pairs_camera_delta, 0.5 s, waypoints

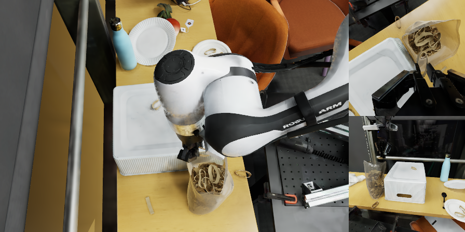R 60 87 746, 18 49 85, -41 82 -39, 21. Camera 985, -1 -44 -90

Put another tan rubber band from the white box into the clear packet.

position x=+32 y=+50 z=+26 rotation rx=-1.8 ry=+2.1 rz=-0.9 grip=-21
